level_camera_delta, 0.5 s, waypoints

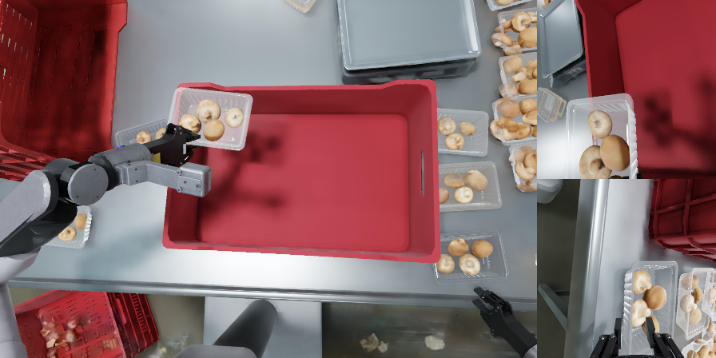R 371 850 -133, -28 77 57, -8 -61 79, 27. L -231 653 196, 38 81 45, -13 53 -84, 7. Camera 937, -12 98 17, 99 12 0

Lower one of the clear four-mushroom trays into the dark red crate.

R500500500500500500499 L631658524500493501497
